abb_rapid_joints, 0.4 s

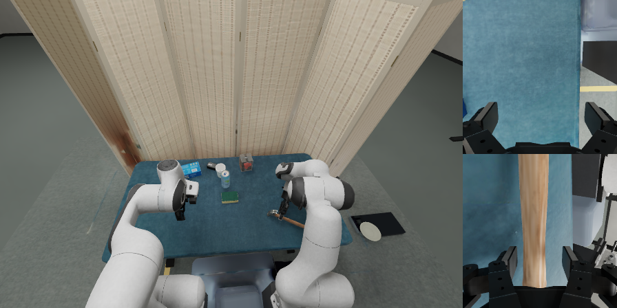R joints -7 37 -6 -110 17 93 42, 388 -279 46, -71 41 -57, -57 14 81, 46. L joints 0 -40 -1 -154 -1 113 46, 328 243 297, -2 0 -100, -100 2 2, 85. Camera -87 42 1128, 68 -3 -73, -4 -100 1
T_ROB_R: MoveAbsJ [-7.4,37.5,-6.3,-110.3,17.0,92.7,42.3], vmax, fine, tool0;
T_ROB_R: g_MoveTo 45.9;
T_ROB_L: MoveAbsJ [-0.2,-39.8,-1.0,-154.2,-1.0,113.1,45.6], vmax, fine, tool0;
T_ROB_L: g_MoveTo 84.9;

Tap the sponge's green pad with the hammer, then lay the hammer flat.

T_ROB_R: MoveAbsJ [-7.4,38.4,-6.4,-109.4,17.1,92.5,41.8], vmax, fine, tool0;
T_ROB_R: g_MoveTo 46.0;
